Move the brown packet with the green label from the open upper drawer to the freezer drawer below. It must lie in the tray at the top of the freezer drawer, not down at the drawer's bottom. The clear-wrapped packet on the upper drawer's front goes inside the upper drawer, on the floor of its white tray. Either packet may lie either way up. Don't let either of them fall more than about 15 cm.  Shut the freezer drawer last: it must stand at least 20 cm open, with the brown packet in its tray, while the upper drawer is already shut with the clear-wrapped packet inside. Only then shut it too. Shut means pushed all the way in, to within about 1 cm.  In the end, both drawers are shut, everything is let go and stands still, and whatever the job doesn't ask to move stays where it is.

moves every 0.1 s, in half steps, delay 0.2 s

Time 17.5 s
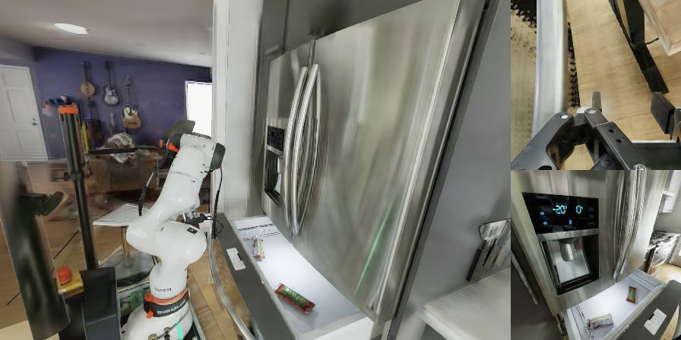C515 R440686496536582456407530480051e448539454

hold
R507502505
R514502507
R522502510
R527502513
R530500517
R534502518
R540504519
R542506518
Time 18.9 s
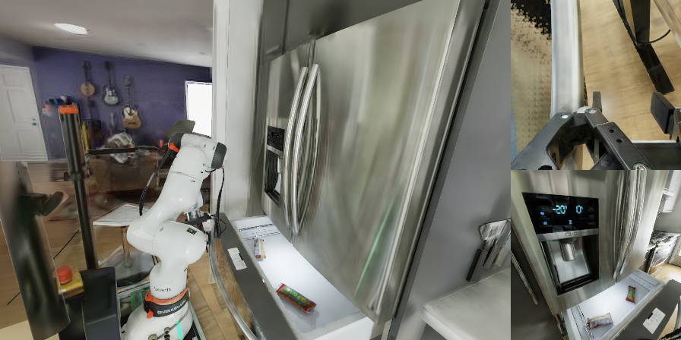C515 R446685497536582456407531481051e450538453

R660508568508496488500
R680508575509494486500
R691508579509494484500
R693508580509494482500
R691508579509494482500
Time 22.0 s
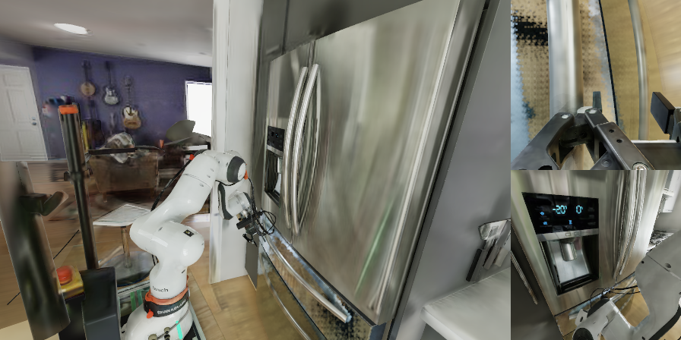C515 R522686528556579474417553483051e468553460

R462596465499498494500
R508626468500498490500
R542662467500496488494
R559690468500496488494
R565690477502496487494
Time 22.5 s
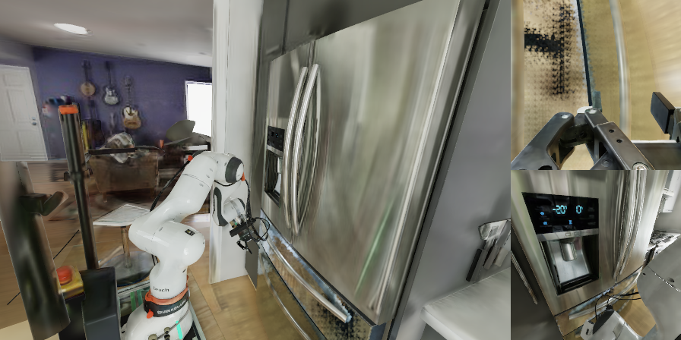C515 R517698521559576473420557482050e467558463

R565680489503494485500
R565652501505492485500
R565628510507492486500
R564602514506494491500
R564584514507496495500
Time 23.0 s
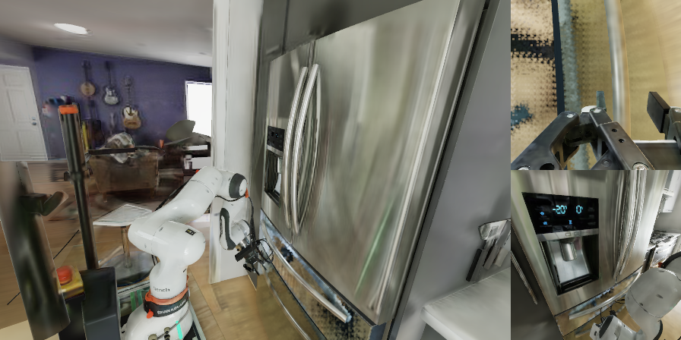C515 R530725513565571474424562480045e471577469

R556574514506496497500
R547572509506496499500
R528560509
R500500500500500500500
R500500500
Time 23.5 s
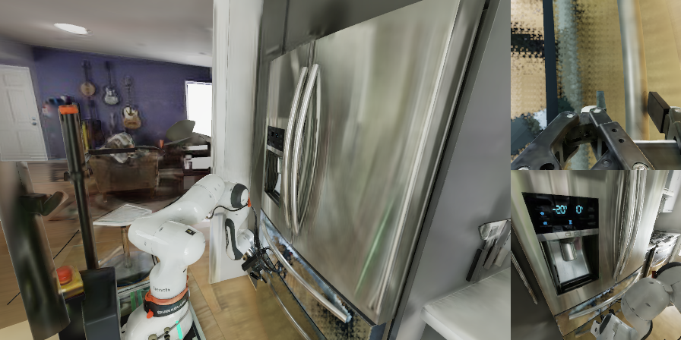C515 R539733512567570475426564480045e473587470

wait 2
R496508503
R494516503502498502500
R497524507
R502532508
R506540511
R511548512
R511548512
R511544512
R508538511
R506534509
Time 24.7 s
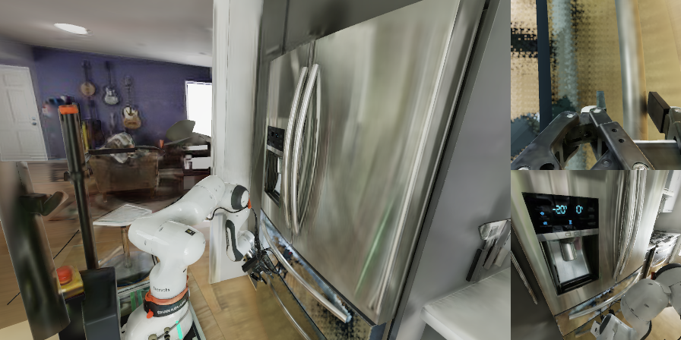C515 R539735513567570475426564480045e473589470

R504530507
R502530508
R501526506
R501520504
R500512502
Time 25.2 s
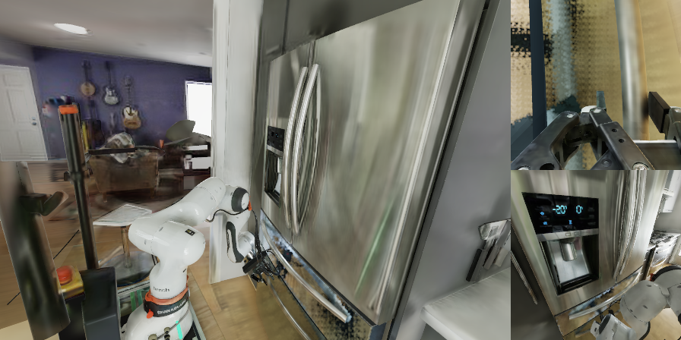C515 R540738514567570476426564481045e474592470

R500504502
hold
R500494500
R500494500
R500494498
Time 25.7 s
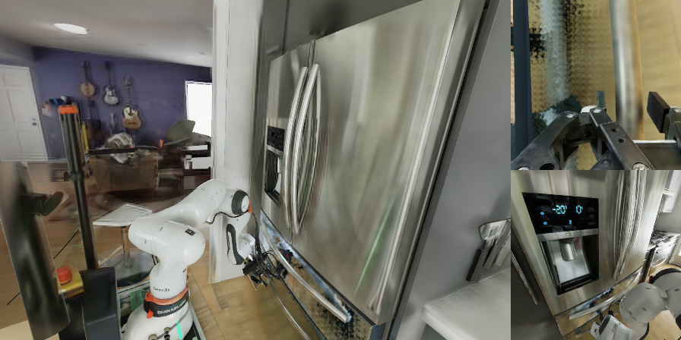C515 R540740514567570476426564480045e474594470

R500496498
R498496498
R498496498
R498496498
R498496498
R498496498
R498496498
R498496498
R497496496
R497496496
R497498496
R497498496
R497498496
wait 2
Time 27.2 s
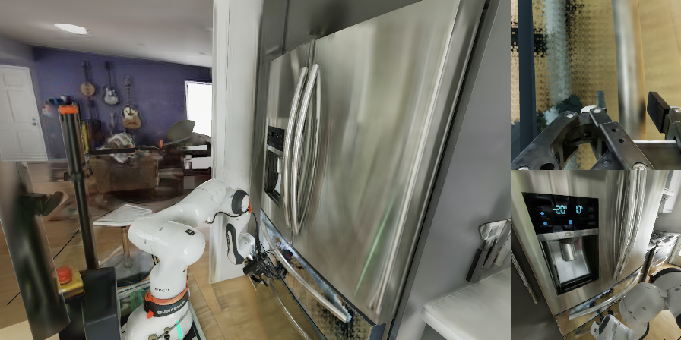C515 R540739514567570476426564480045e474593470

hold
hold
hold
R500502502502498500460
R500502502502500500460
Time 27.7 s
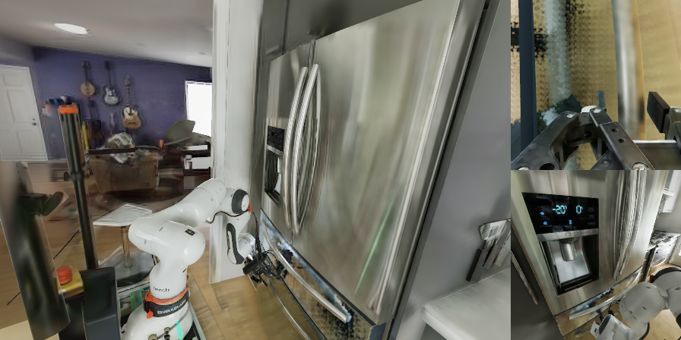C515 R540739514567570476426564480045e474593470

R482502493500500500460
R464502485498502500467
R433500468496504501474
R399502455492506502474
R361502438488510502474
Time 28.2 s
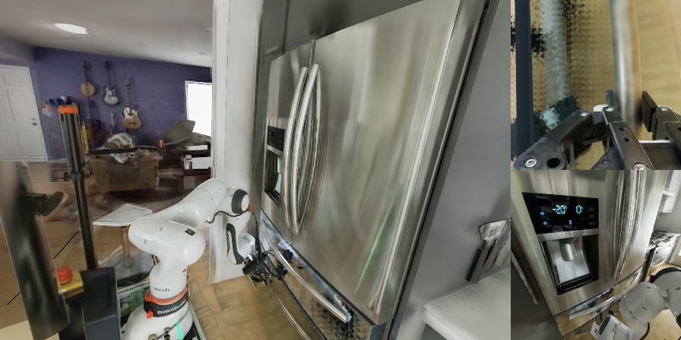C515 R538739513567571476426563479027e472592471

R334504425484512503490
R317504418483514505490
R308504413483514505490
R308504413483516505490
R312504415485516505490
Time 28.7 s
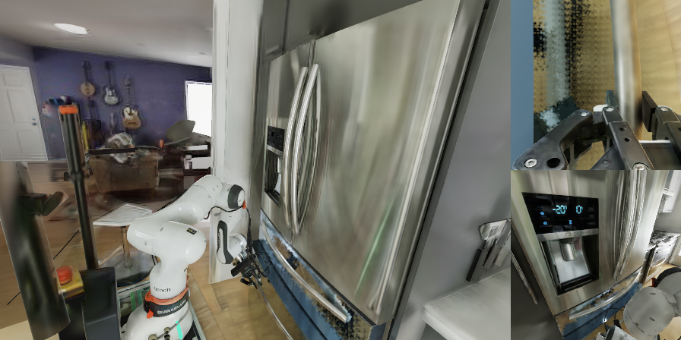C515 R515740503565569469424561477026e465587473

R319504417485516505490
R327504420485516505490
R336502424485514505490
R345502427487514505490
R365502437488514502490
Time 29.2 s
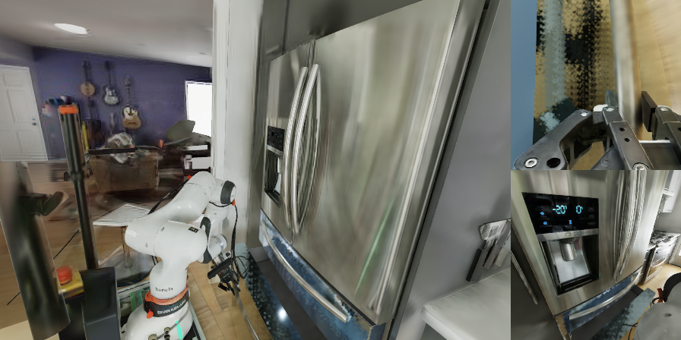C515 R488741492562568461421557476026e457584475

R383500444488514502490
R410500455490512502490
R432500464492512500490
R450498471493510497490
R459498476493510495490
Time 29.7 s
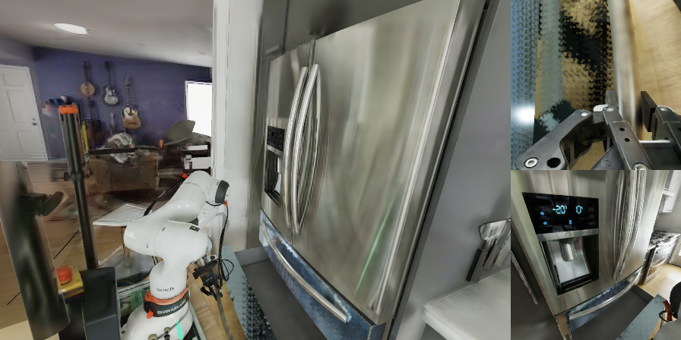C515 R468741483558568455419553476026e451584476

R469498479493510495490
R476498482493510495490
R480498483495508495490
R483498485495508495490
R483498485495508495490
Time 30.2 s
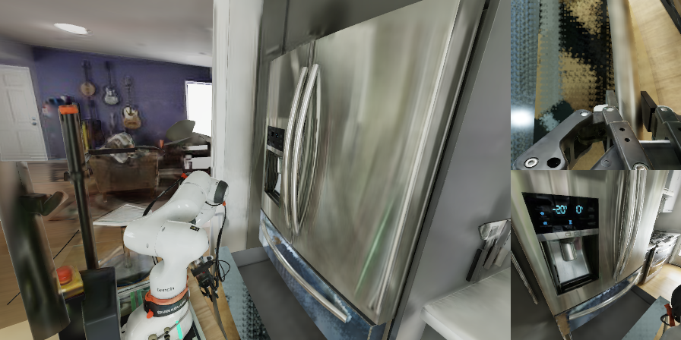C515 R465742482557568454418552476026e450584477

R483498485495508495490
R483498485495508495490
R485498487495508495490
R487498488495508495490
R492498489497506496490
R498498492497504496490
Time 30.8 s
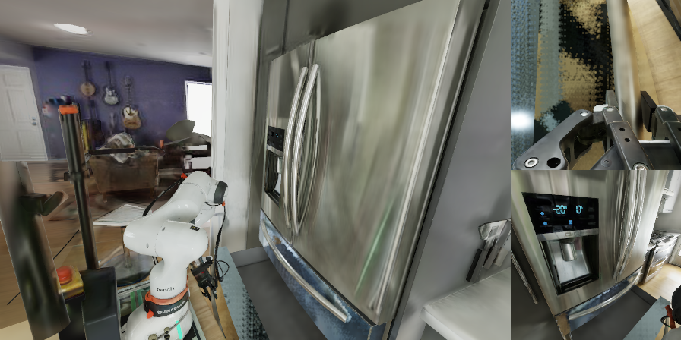C515 R463742481557567452418553477026e449585477

R501498494
R501498494
R501498496500500498514
R501498496500498500510
R501498496500498500518
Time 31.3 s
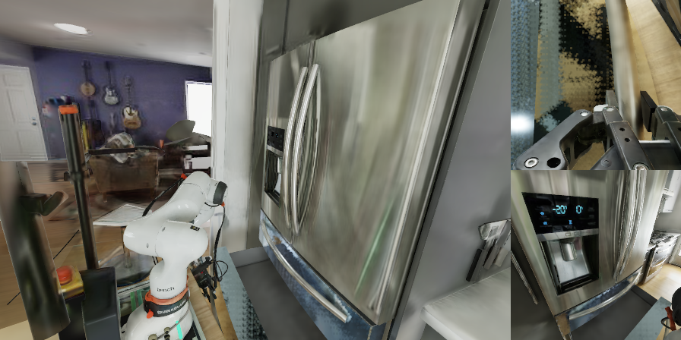C515 R463741481557567451418553477029e449585477

R502500502502498502512
R507502507504498501507
R510502508
R510502508
R510502508
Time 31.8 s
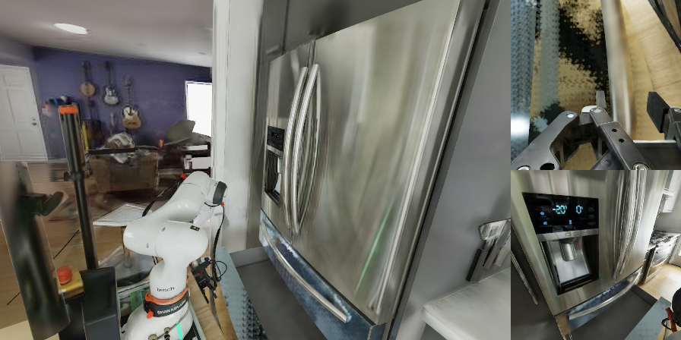C515 R462741479557566451418553477044e448585477

R510502508
R507502507
R505502505
hold
R490492510496502501477
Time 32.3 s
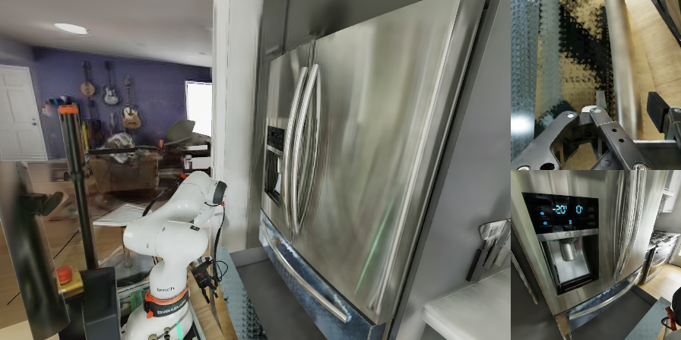C515 R463741481557567452418553477044e449585477

R478482521492504502477
R468470535490506502500
R460460545486508501509
R454434548484506501519
R442406556484506501519
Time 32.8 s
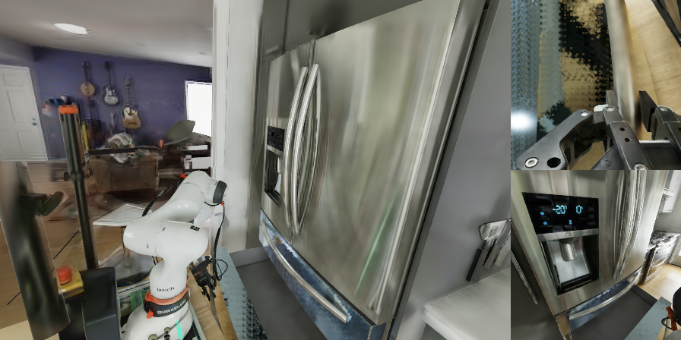C515 R462741482556567451418552478026e448583476

R419392542480508504512
R409394514477510507500
R451404501479508506500
R496412501482506503500
R562408506490502500500
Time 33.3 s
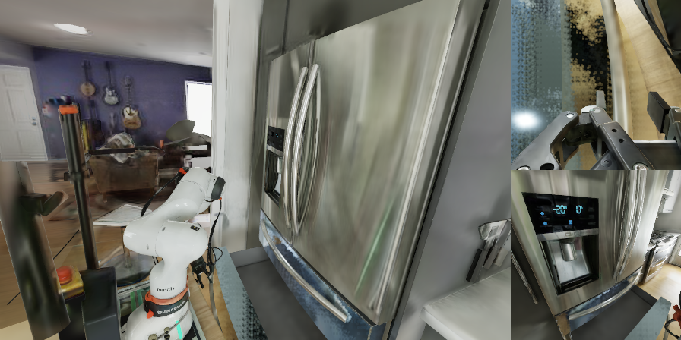C515 R451723491554564445417551478045e447575475

R607400507496500499500
R641388511502496498500
R658376514506492497500
R658374518509490496500
R653374519511488496500
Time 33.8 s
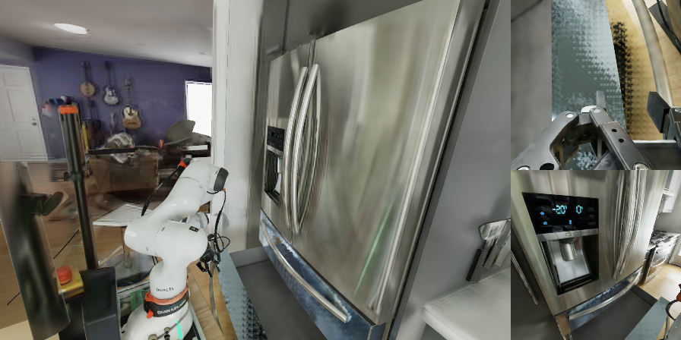C515 R470708494556562446419554478045e451564470

R649374520511486496504
R647376522511486496500
R645378524511486496505
R648380526511486496500
R637390524511486496500
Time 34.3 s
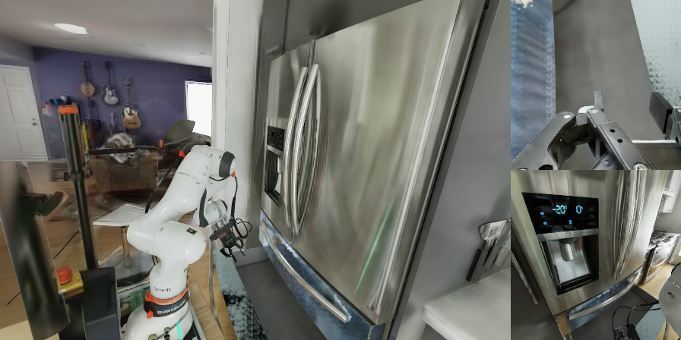C515 R504683500564564456424562479049e459545457

R627400522509486496500
R607436514506486499500
R593470504504486501500
R581502496500488502500
R574520492498490502500
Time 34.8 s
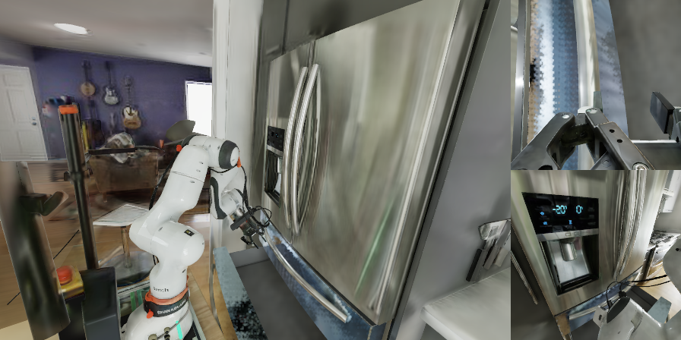C515 R528668503569564466428566479050e463537448

R565534487498492502500
R559544488496494503500
R551552490496496503500
R546554493
R533544504
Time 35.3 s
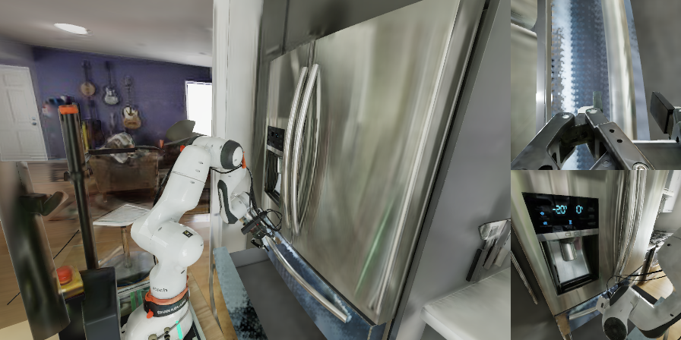C515 R539672498569565468428566477050e466538446

R523530512
R516518521
R513512524
R511512524
R511512522
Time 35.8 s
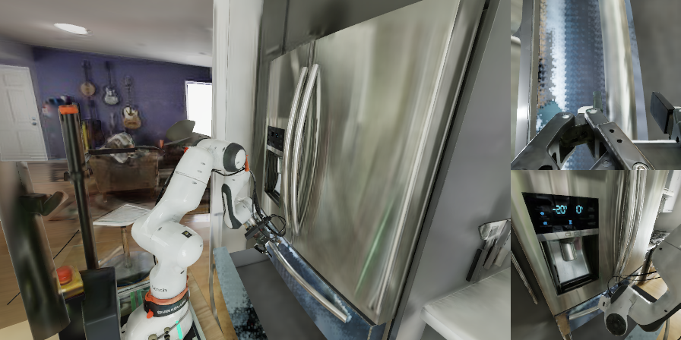C515 R541675496569565468428565476050e469540448

R510512518
R507510513
R504506507
hold
hold
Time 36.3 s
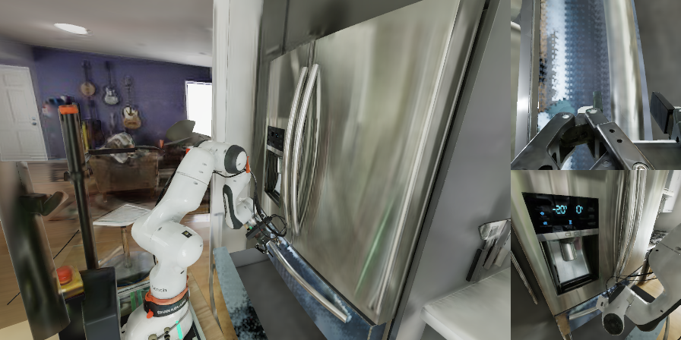C515 R543677499569565468428565477050e470541449

R498494498
R497494496
R497494496
R497494496
R497494496
R497494496
R499494496
R499494496
R499496496
R499496496
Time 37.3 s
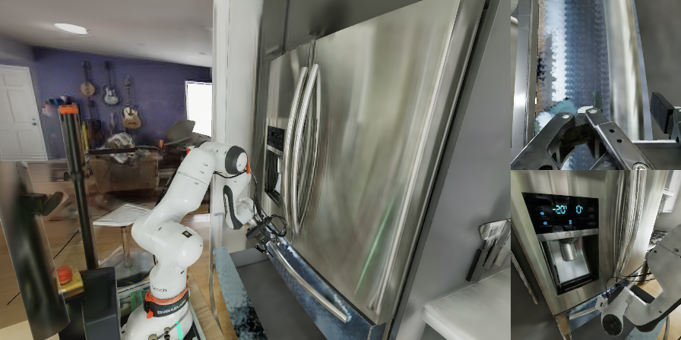C515 R543677499569565468428565476050e470542449

R497496496
R497496496
R497498496
R497500496
R497500496
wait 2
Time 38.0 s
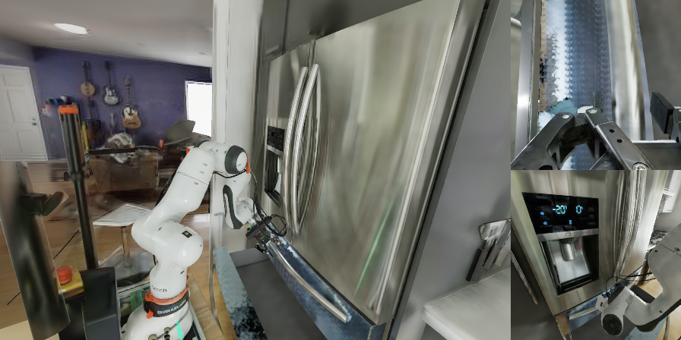C515 R542677499569565468428565476050e470542449

hold
hold
hold
R500500500500500500460
R500500500500500500460
R480502492500500500460
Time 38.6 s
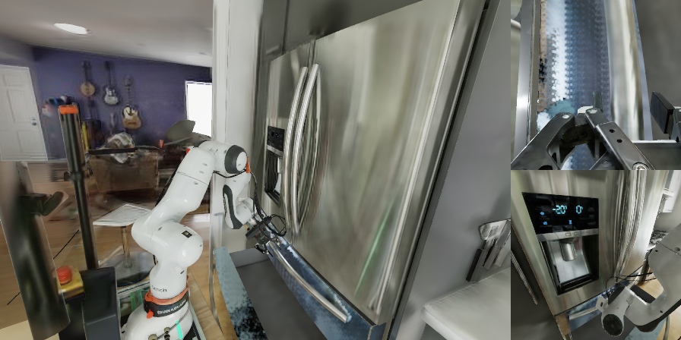C515 R542677498569565468428565476048e469541449

R460502485500500502461
R420508467501500504468
R387510453503498504468
R352512439503498506468
R327512430503498506490
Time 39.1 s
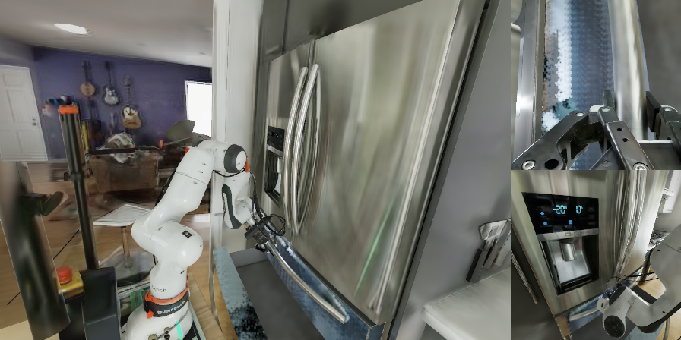C515 R538676497569565469428565476032e467539447

R316512424504498507490
R312512423504498507490
R312512425504498509490
R316512426504500509490
R319512428504500509490
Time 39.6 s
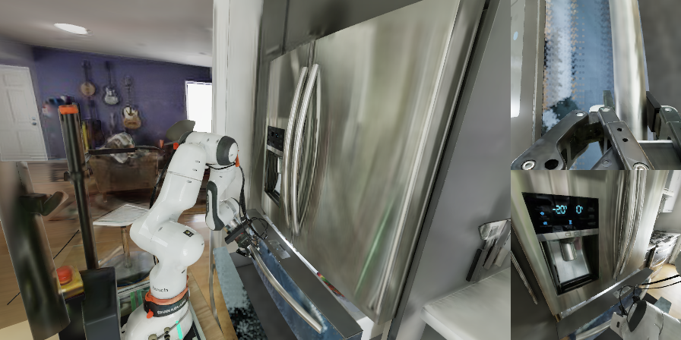C515 R508677484569566472428564474032e457531442

R323512429504500509490
R328512432504502509490
R334512435504502509490
R354510443504502509490
R374510451504502509490
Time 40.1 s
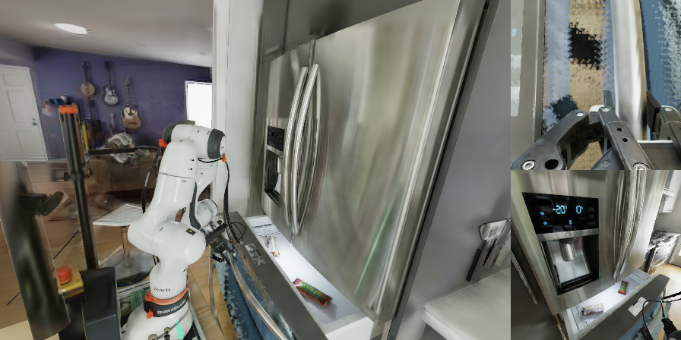C515 R482678474568568473427563473032e449527438

R403508464504504507490
R426508474504504507490
R443508481503504506490
R450506483503504506490
R459506488503506506490
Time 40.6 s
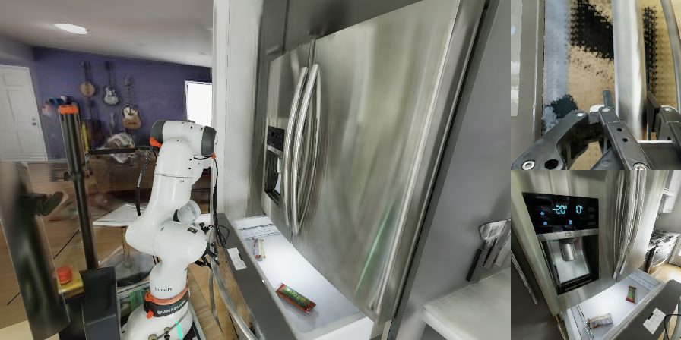C515 R466679467567570475426561473032e442525436

R466506490503506506490
R472506491503506506490
R476506492503506506490
R476506494503506506490
R476506494503506506490
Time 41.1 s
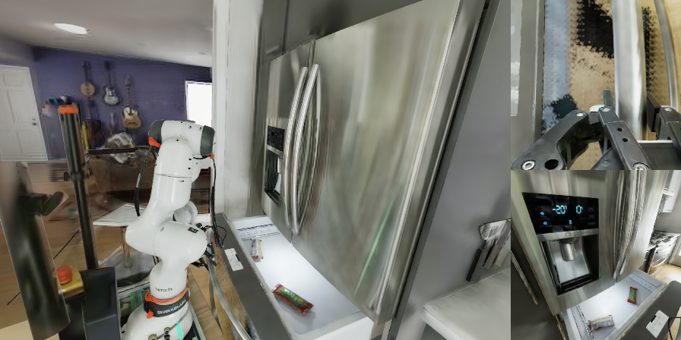C515 R464679466567570475426561473032e441525435

R476506494503506506490
R476506494503506506490
R489502496501502504514
R502498498500500500511
R502498498500500500519
R502496500500500500514
R501496504502500502507
R500496508
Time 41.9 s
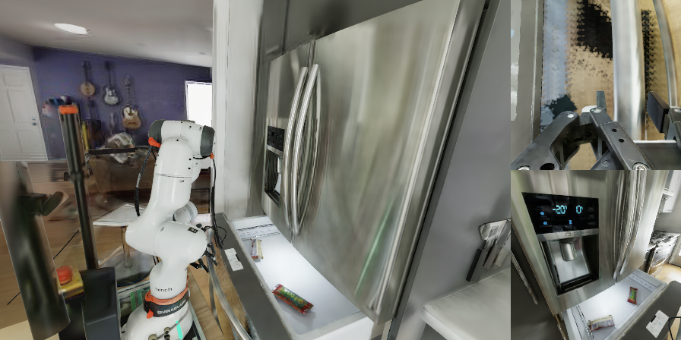C515 R464679465567570475426561472051e441525435

R500496508
R498498511
R498500509
R497502507
R497504505
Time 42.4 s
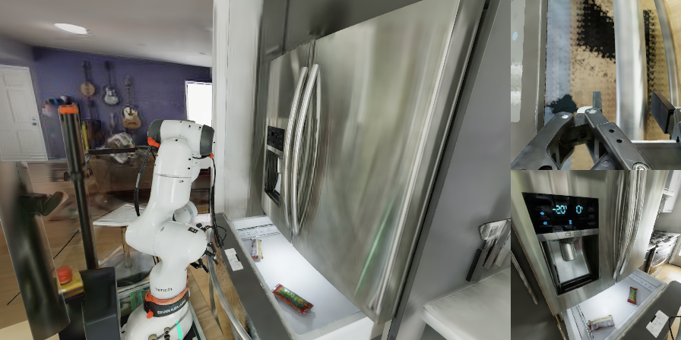C515 R464678465567570475426561472051e441524434

R496504503
R483488507500500500484
R470474512498500500484
R458450514498502500504
R454430515500502498511
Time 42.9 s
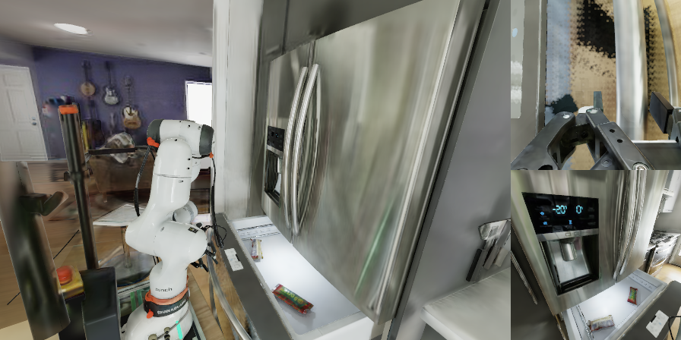C515 R462678467566571476425560472037e439523431

R461408508502508500516
R471394498506516499511
R479374486511530502500
R485360474515540503500
R512368467521548504500
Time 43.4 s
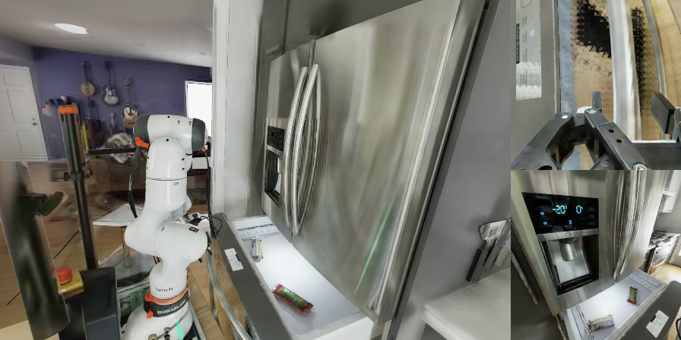C515 R455663469561574472421559482051e434519416

R538382464527552503500
R578424462535554501508
R609462462537558501508
R626490465541562502512
R626506469544566504505
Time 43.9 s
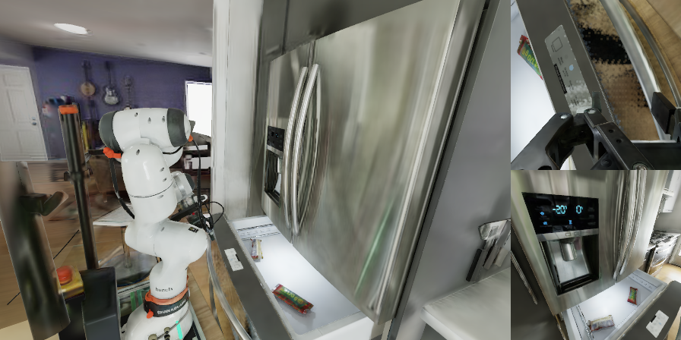C515 R463645467551581470419557514060e429516395

R625510473543570502509
R624508476541572500505
R626506477541576500510
R628504479539578501506
R629504481535582501510
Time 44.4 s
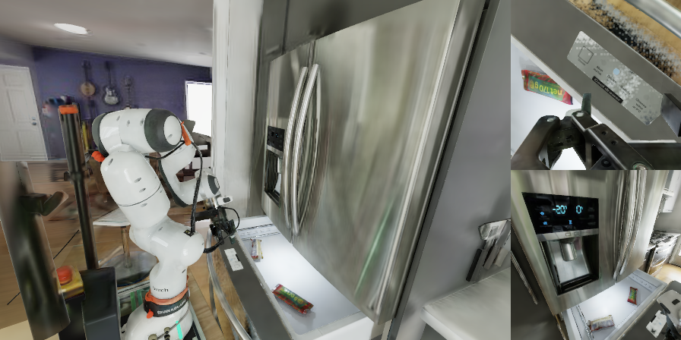C515 R485646464536590476433542560069e429516388

R629504481533584504505
R628512485530588506510
R628522489529592511506
R620542489525590513507
R615560485523584516500
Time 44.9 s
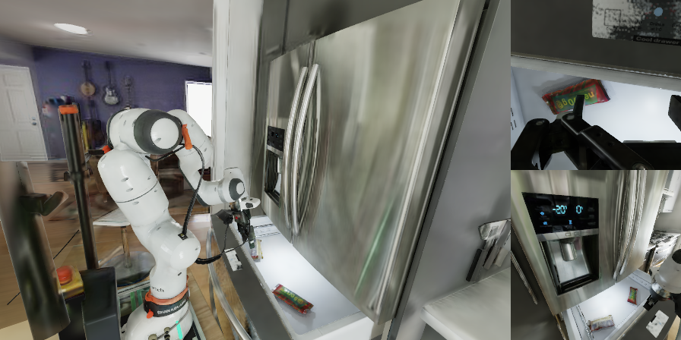C515 R511644459523596486476519595085e434515392

R600580482519576515500
R591592478515570515500
R581602476513566516500
R576606473513562514500
R576610471511560514500
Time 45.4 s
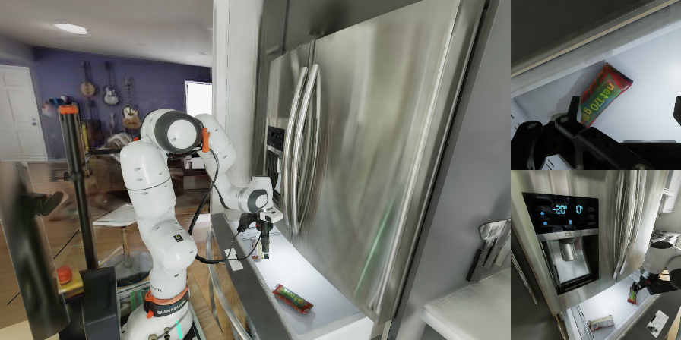C515 R527653455512599494513505599087e446516401

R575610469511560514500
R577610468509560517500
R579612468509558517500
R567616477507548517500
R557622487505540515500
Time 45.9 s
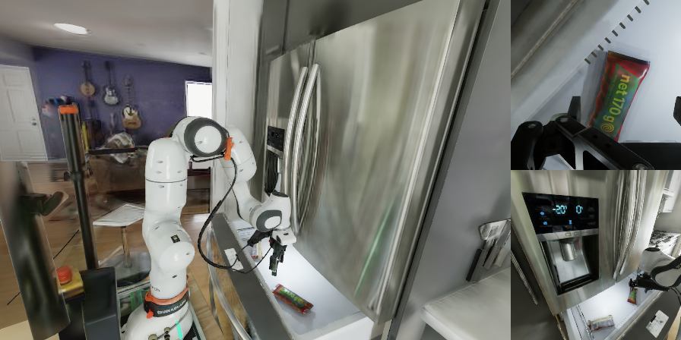C515 R541669448504600502549496587087e465521412

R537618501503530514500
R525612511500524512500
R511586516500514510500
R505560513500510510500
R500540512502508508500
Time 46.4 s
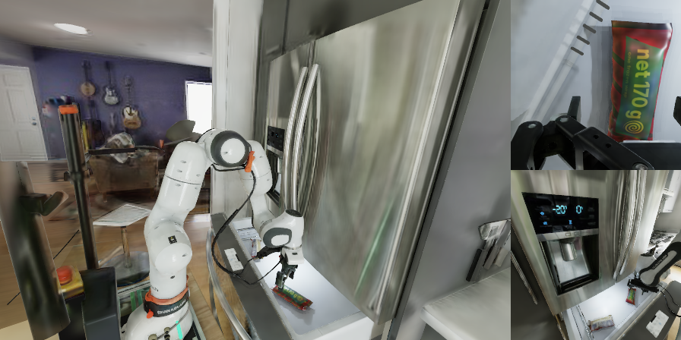C515 R548684446501600503561497579087e478528419

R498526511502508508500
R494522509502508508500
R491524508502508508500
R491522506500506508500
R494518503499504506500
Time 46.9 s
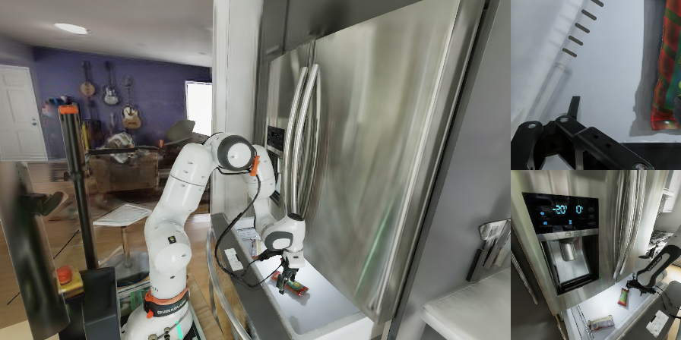C515 R548686447500600503563497578087e481531420

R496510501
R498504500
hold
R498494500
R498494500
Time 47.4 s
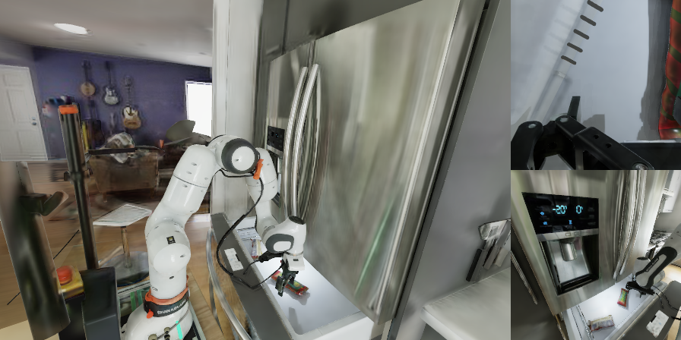C515 R548688448498600503564499577087e483532421

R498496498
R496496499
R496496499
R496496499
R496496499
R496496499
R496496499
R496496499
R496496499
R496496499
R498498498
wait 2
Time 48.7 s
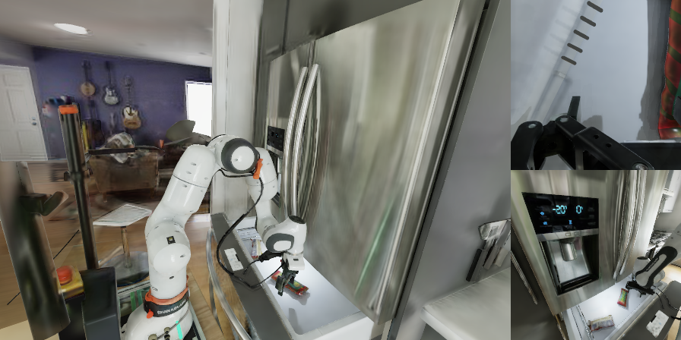C515 R547688448498600503564499577087e483532421

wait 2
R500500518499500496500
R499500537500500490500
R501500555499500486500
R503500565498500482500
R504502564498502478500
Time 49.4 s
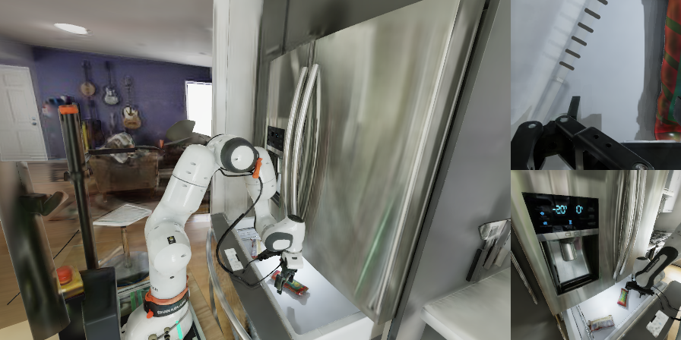C515 R546687453500600504564497577087e481532423

R508504562498502478500
R510506561498502478500
R514508560498502478500
R515512558498500478500
R517518556496500480500
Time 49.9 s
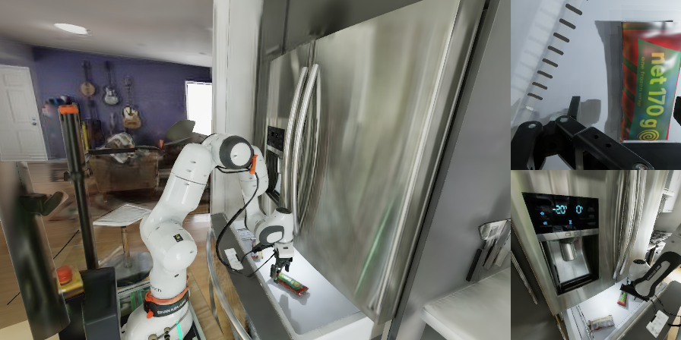C515 R544685467511599504564490576087e476532431

R521534537493500485500
R528548517492500491500
R535558503491500494500
R540562496491500496500
R540562496491500498500
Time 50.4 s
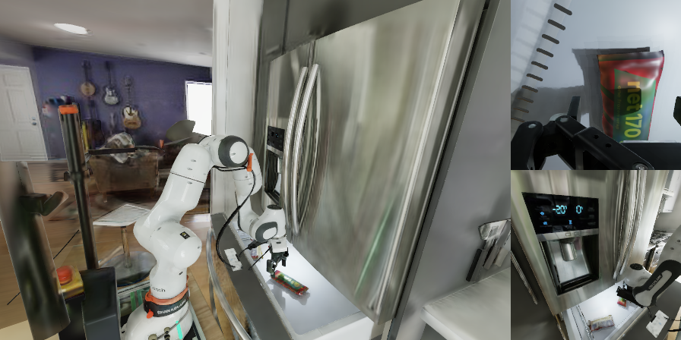C515 R543689472514599501564490576087e474535437

R536558499491498498500
R531546502493498497500
R529534502
R525524503497500496460
R523518504497500496460
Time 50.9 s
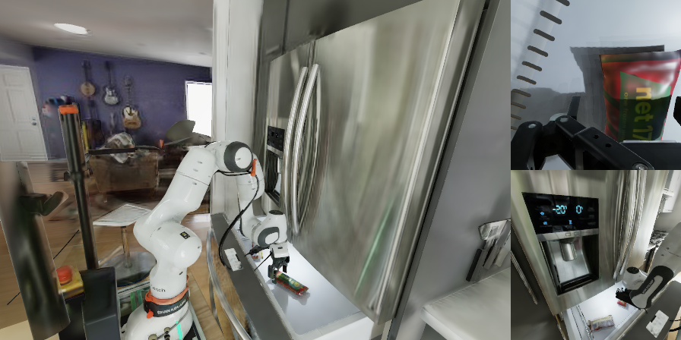C515 R545695472514599498564493576086e477539441

R523514502497500496460
R520516500497498496460
R518516497498498498460
R513516495498500498460
R511518496498500498460
